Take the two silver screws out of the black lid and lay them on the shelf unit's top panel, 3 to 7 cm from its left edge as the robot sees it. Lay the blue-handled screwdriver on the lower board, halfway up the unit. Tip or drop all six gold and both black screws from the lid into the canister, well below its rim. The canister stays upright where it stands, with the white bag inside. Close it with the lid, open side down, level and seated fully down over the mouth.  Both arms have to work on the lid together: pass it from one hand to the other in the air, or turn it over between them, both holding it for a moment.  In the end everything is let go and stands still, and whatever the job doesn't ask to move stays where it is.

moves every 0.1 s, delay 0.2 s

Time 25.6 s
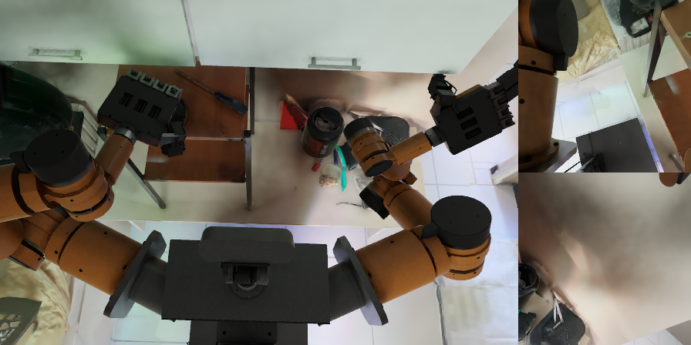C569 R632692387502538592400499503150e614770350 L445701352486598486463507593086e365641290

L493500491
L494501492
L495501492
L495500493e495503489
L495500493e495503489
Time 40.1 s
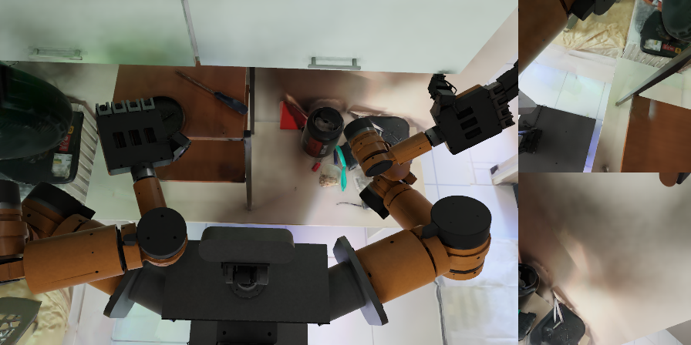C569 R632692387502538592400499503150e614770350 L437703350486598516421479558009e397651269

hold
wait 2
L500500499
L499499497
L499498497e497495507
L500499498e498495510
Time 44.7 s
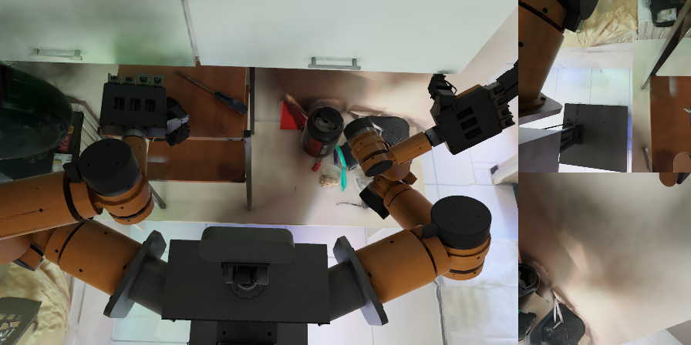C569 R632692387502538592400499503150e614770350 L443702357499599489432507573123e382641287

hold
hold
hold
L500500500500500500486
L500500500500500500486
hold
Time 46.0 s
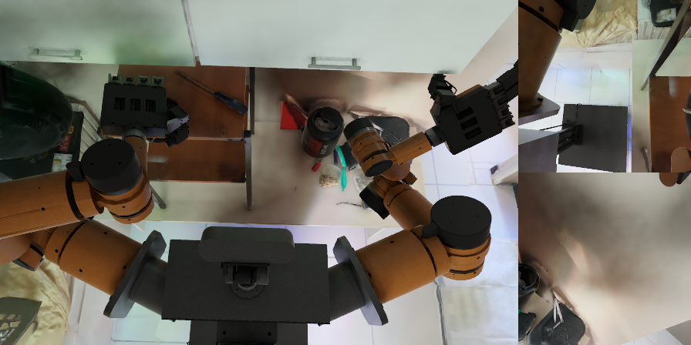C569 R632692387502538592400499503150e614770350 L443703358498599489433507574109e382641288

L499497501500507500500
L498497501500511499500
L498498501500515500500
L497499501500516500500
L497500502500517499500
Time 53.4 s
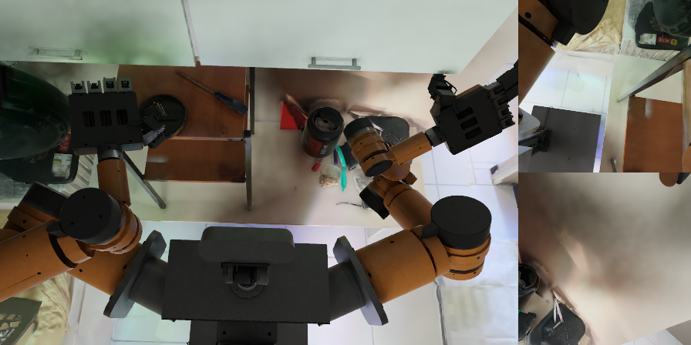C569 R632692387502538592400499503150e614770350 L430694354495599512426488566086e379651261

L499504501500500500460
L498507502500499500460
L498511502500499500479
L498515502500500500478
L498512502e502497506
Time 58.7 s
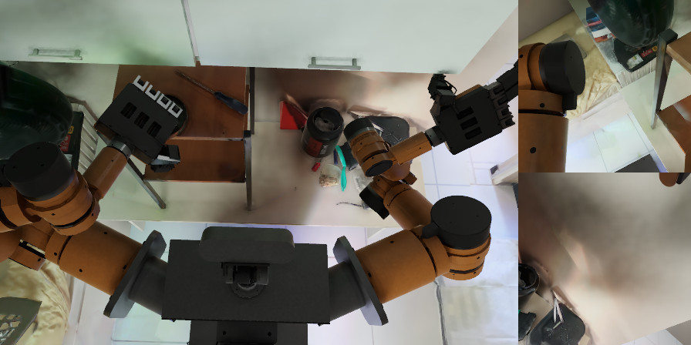C569 R632692387502538592400499503150e614770350 L439701347462592497480495598086e360642286

L497498499498500503500
L499494499
L501490500
L498485503502497496500
L495482504504494493500
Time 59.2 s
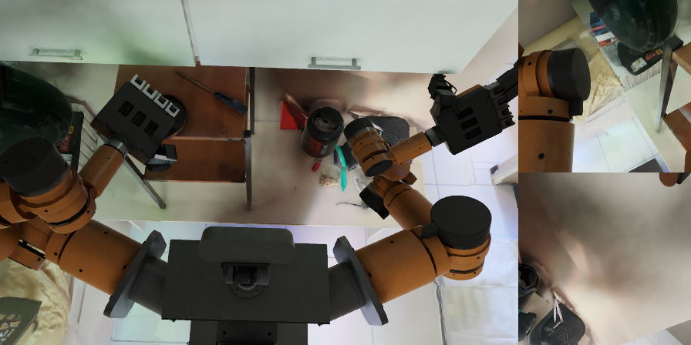C569 R632692387502538592400499503150e614770350 L437699347459591496480496598086e359642286

L492489508508490488500
L490497512511486484500
L487499513512485484500
L488499513513485483500e513515458
L488499511511486487500e516515464
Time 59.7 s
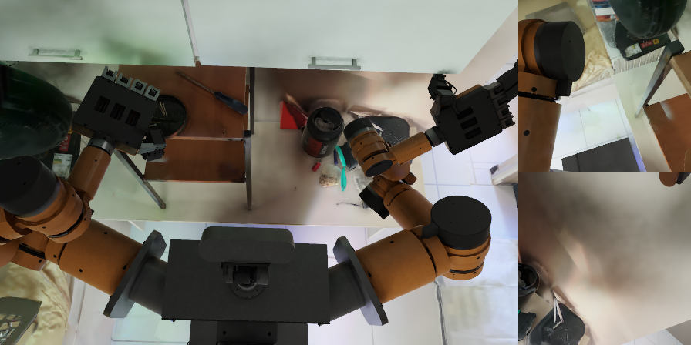C569 R632692387502538592400499503150e614770350 L435694350479598500464492593086e357645278

L489498510509488489500
L494500507506493492500
L496500504503496496500
L498500502502498498500
hold
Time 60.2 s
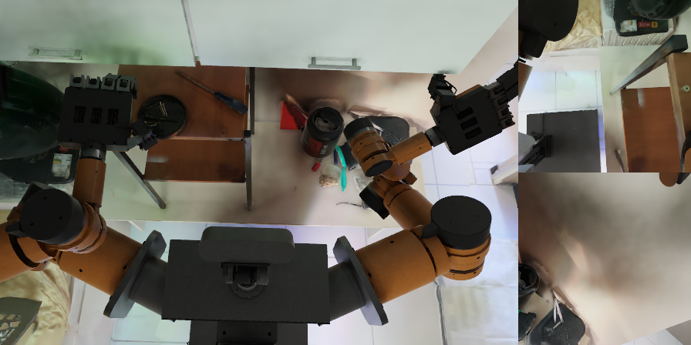C569 R632692387502538592400499503150e614770350 L430693356504599516440490580086e363651262

hold
hold
hold
L498504500499498500460
L496507501498496499460
L495511502498496498478
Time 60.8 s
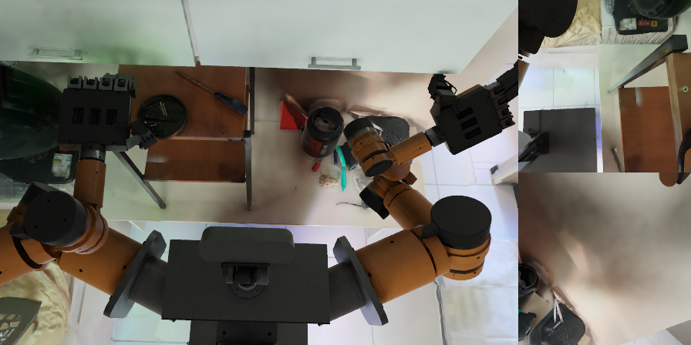C569 R632692387502538592400499503150e614770350 L429694357505599517439490578066e365652261

L495515502498495499477
L497512501499497500500
L500509501
L501508502
L502507503
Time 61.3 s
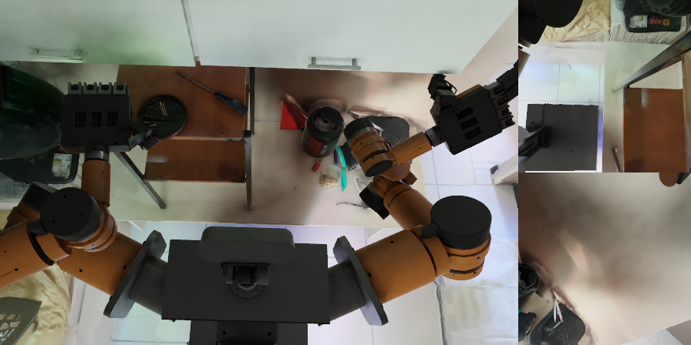C569 R632692387502538592400499503150e614770350 L428700358506599514434493575023e369652260

L502506503
L501505503
L501502501
hold
hold
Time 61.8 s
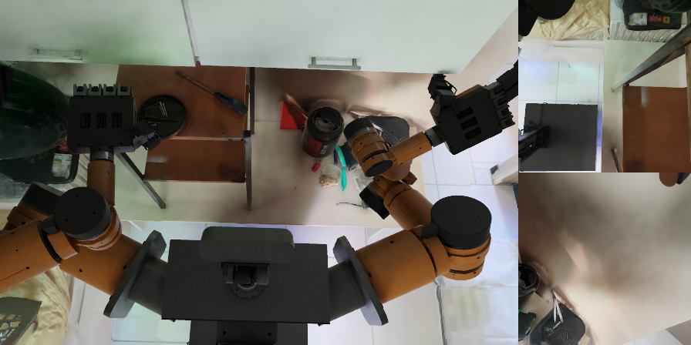C569 R632692387502538592400499503150e614770350 L428703359506599514434493575023e372652260

hold
L500500500500500500485
L500500500500500500485
hold
hold
hold
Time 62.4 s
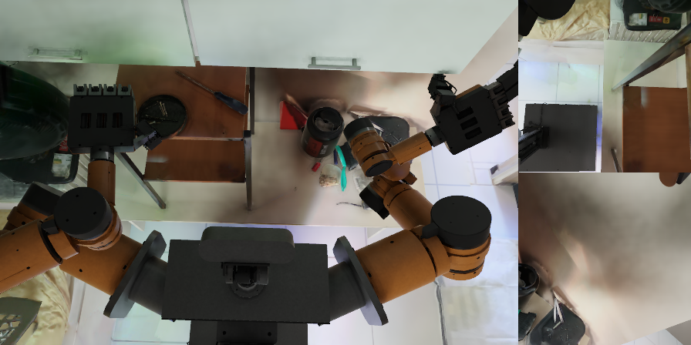C569 R632692387502538592400499503150e614770350 L428703359506599514434493575003e372652260

hold
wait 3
L500495500
L500490499
L497484499499496500500
L494480500498491501500
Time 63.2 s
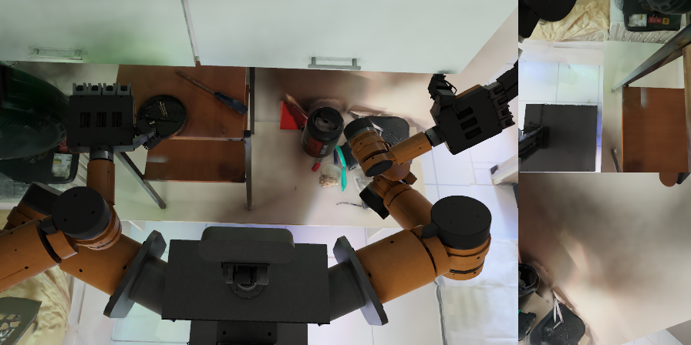C569 R632692387502538592400499503150e614770350 L428702359505599514434493574003e371652260

L491489502497485501500
L488497503496480502500
L486499504496478503500
L486501505496478502500
L487505505495479502500e536496532
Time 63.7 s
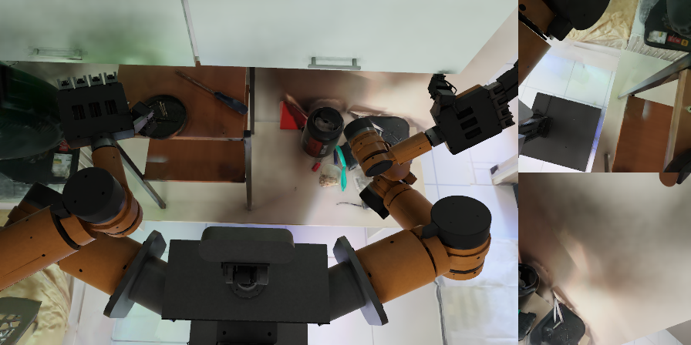C569 R632692387502538592400499503150e614770350 L423695360499600509416494554003e383650266

L488510505495481503500e532496536
L493518504497489502500
L499524504
L499518501
L499511500e499495514
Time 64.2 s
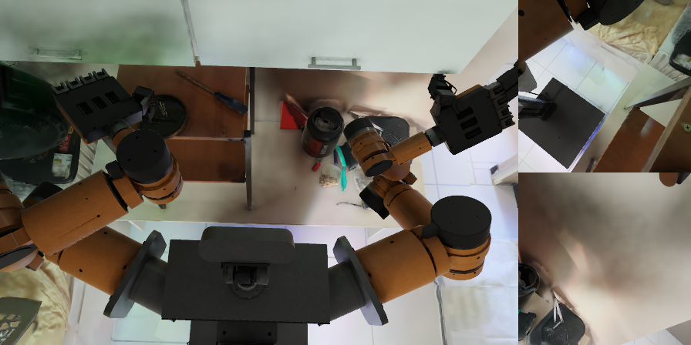C569 R632692387502538592400499503150e614770350 L417701362494600502404494526003e400649278

L500505501e497494514
L501502500
hold
hold
L500497500500500500540
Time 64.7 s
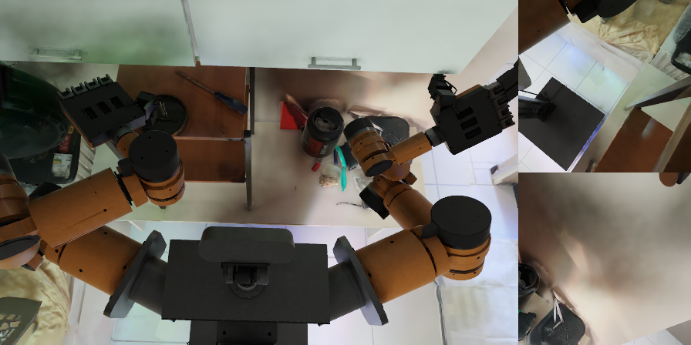C569 R632692387502538592400499503150e614770350 L417705362493600501404493526003e400648281

L500494499500500500540
L500489492500500500540
L500485486500500500540e490496500
L501485488501500499540e489495503
L501487490500501500540
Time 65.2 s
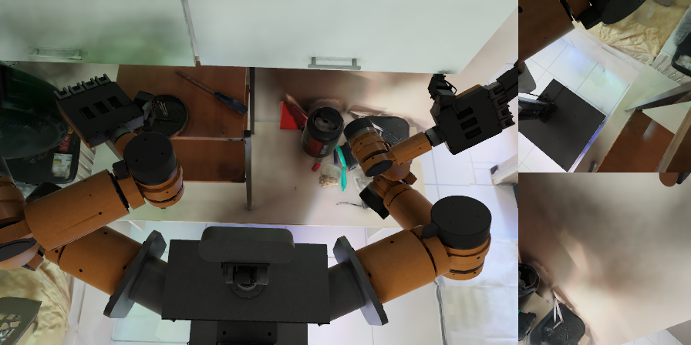C569 R632692387502538592400499503150e614770350 L417702360493600501404493526073e398647280

L511489491498512499528
L522491492497522498511
L524495494496526498500
L525499497495528498500e455491506
L526499497495528497500
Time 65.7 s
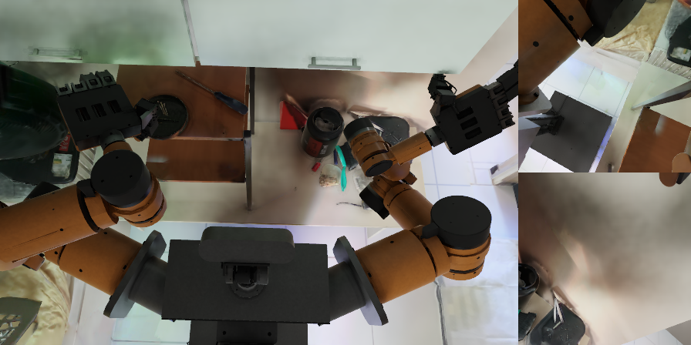C569 R632692387502538592400499503150e614770350 L423696355494600499412496548128e386644279

L526500498495527497500
L525500498495526498500
L523501498496525498500
L515501499497517498500
L508500499498510499500
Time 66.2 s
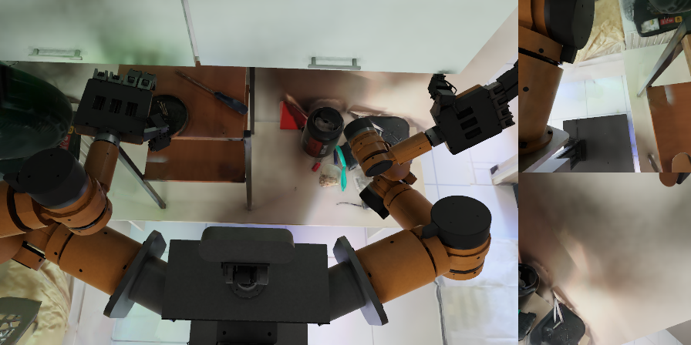C569 R632692387502538592400499503150e614770350 L438696353495600492449504586128e364641286

L505500500499505500500
Le499501495
Le500501493
hold
hold
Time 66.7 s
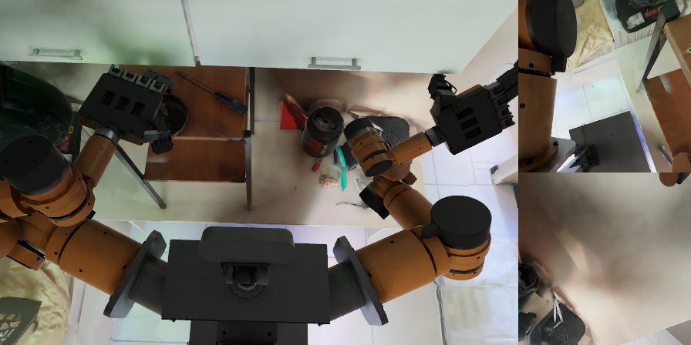C569 R632692387502538592400499503150e614770350 L441696352495599490462507592128e358642290

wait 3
L500504503
L500508506
L500512509
L501515512
L500513510
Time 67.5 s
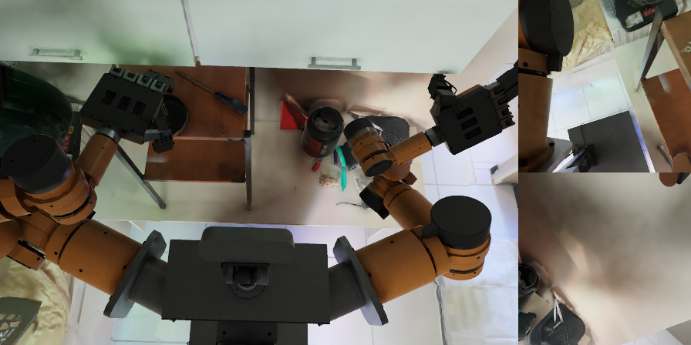C569 R632692387502538592400499503150e614770350 L442698354495599490462507592128e358642290

L499509507
L499504503
hold
hold
hold
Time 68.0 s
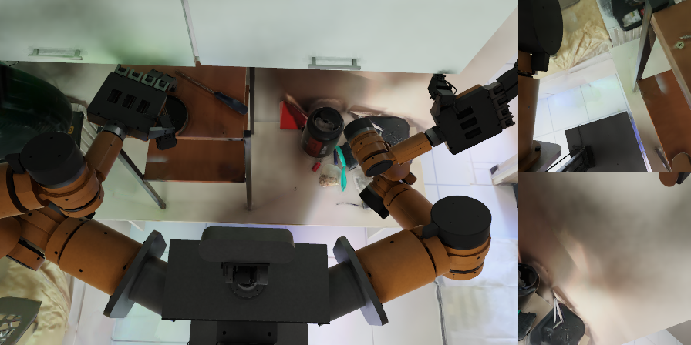C569 R632692387502538592400499503150e614771350 L442703358495599490462507592128e360641292

R497502503501497501484 L500500500500500500468
R493504507503494502484 L500500500500500500468
R487509513506489505500 L500501500500500500495
R482513518507485508500 L501500500
R475517522507480510500 L500496498
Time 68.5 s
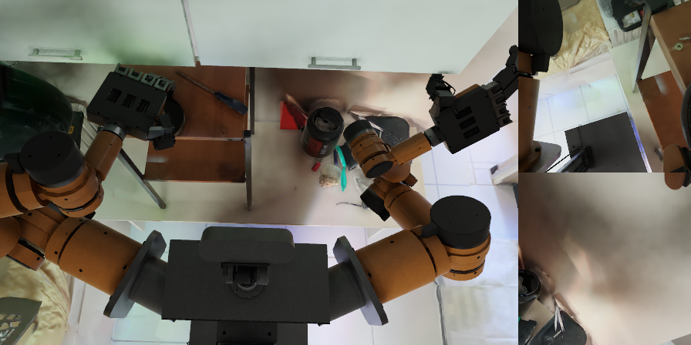C569 R629693390494534594400495495135e615773348 L442703358495599490462507592096e360641291

R469519524509476512500 L500496496
R467520525508476512500 L501494491
R465521526506476511500 L501492486
R464519522506474513500 L502493479500502500500
R464519519505472514500 L504495472500504500500
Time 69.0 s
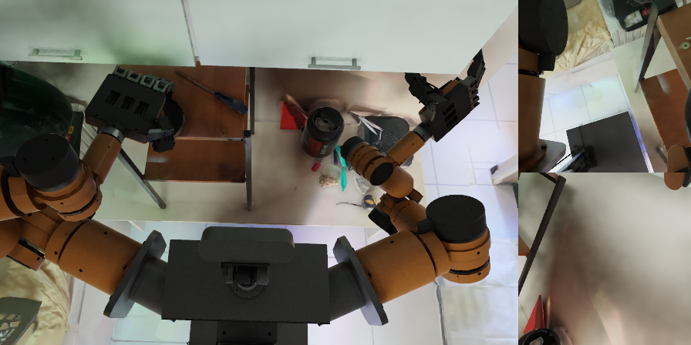C569 R613701404448510585415479451135e623783337 L442701355495599490461507592097e359641290

R463518515504470514500 L505496467500504499500
R463518511503469516500 L505497464499505500500e492507476
R464517504500468516500 L508499464499506500500e495507475
R466516498499467516500 L512498466500506499500
R469513490497466517500 L521499472500507501500
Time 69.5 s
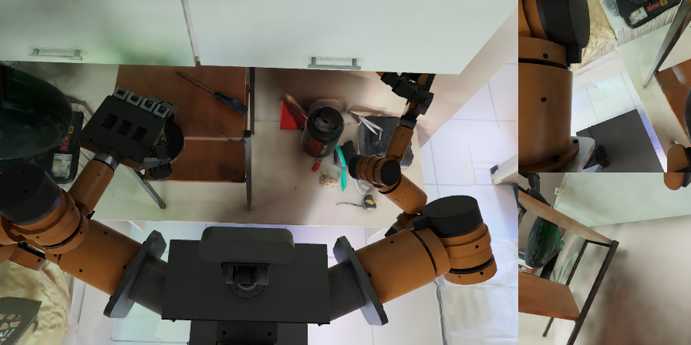C569 R592710412411479541467468411135e637790323 L443699338494599489469508595097e356644282

R472514485495466515500 L529501477500507500500
R474511477493466515500e521501477 L533503486499507500500e519501489
R477511472491467514500e517500479 L536503494499508501500e522500492
R479507463491467516500 L537503498500507500500
R480507457490467515500 L537504498499507500500
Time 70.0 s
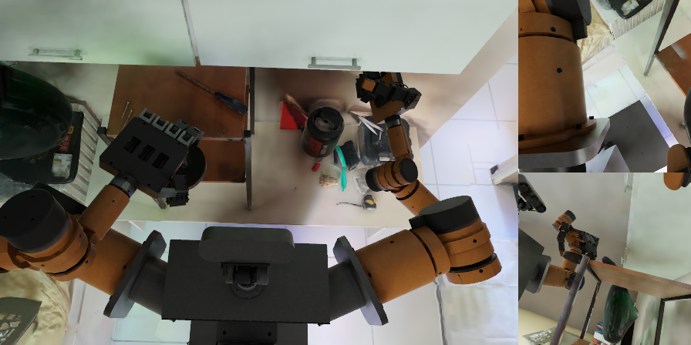C569 R574716404416449481541462417135e652790310 L457699325492599489483509598097e362644276

R481507449490466515500 L537504498499507501500
R482507443490466514500 L537504499499507501500e526500501
R483506438490467513500e512496484 L534505498499507501500e524501500
R482505435490468513500 L531503499500506500500
R480504435489469512500 L525503499500505500500
